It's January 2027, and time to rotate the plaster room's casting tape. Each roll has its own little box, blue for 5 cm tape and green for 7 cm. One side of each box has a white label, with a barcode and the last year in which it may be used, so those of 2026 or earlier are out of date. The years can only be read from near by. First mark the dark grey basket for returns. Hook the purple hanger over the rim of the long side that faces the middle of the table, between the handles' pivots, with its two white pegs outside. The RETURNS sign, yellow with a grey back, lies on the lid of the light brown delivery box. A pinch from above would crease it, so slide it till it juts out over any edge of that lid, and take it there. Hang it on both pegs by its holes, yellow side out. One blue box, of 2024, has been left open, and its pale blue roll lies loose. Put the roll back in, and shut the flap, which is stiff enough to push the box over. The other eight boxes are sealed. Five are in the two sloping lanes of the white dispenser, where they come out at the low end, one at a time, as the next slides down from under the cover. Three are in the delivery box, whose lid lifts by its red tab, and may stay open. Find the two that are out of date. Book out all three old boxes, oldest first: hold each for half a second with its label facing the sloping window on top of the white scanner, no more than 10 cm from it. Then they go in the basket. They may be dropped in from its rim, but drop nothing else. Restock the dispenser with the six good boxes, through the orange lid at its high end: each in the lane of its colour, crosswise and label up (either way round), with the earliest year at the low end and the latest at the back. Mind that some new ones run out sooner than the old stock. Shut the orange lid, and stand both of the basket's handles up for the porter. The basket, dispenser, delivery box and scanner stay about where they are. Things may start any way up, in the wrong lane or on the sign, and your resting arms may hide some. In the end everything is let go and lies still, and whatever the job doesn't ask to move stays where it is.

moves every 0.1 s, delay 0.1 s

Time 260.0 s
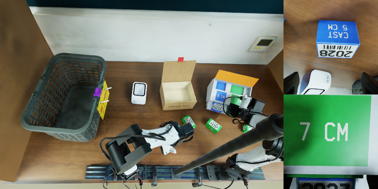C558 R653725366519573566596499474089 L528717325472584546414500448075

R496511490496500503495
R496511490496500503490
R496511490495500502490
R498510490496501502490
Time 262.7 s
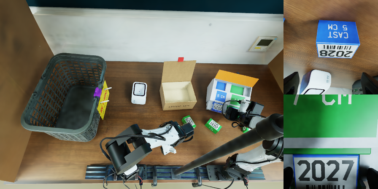C558 R651730361516578561596501473090 L528717325472584546414500448075

R501492509503499499500
R500495507
R498499503
R498499502
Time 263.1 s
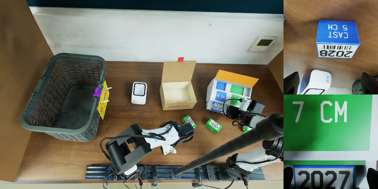C558 R652728363517576563596500473090 L528717325472584546414500448075

R498499502
R498500501
R498500501
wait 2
R499501500500499500495
R500501500500500500495
R500501500499500500490
R500500499499500500490
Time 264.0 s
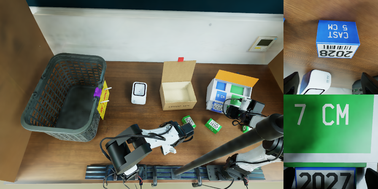C558 R652727364517575563596500473086 L528717325472584546414500448075

R500500500500500500490
R500501499500500500490
R500501498499500500490
R500501498499500500490
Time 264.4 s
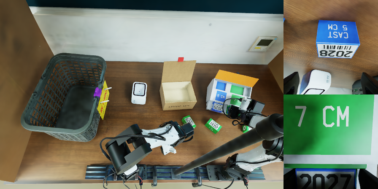C558 R652727364517575563596500473070 L528717325472584546414500448075

R500501499500500500490
R500501499500500500490
R501501498499500500490
R501501498499500500490
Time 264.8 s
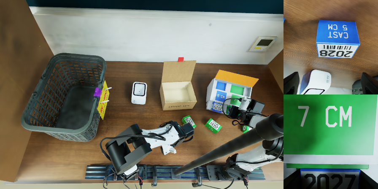C558 R652727364517575564597501474058 L528717325472584546414500448075

R501501499500500500495
R500500499500500500495
R500501499499500500495
R500501499500500500505
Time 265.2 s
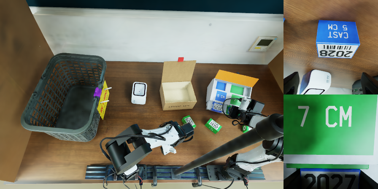C558 R652727364517575564597501474058 L528717325472584546414500448075

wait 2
R499496499
R499492499
R499484497
R499476495
R498469491
R498466489
